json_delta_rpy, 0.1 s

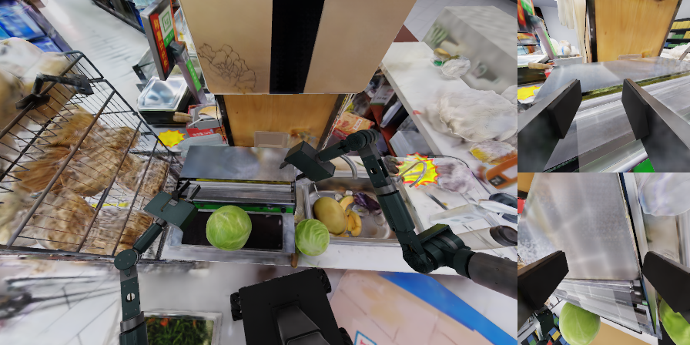R 643 -105 211, 30 40 -86, -54 -68 -50, 79. L 669 285 219, 79 -59 -17, -60 -80 0, 41. Base. Camera 325 88 806, 50 -10 -86, -23 -97 -3

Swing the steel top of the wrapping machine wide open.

{"right": {"position": {"x": 1.7, "y": -0.1, "z": 0.5}, "rotation": {"roll": 0.0, "pitch": 0.0, "yaw": -0.2}, "grip": 0.99}, "left": {"grip": 0.51}}
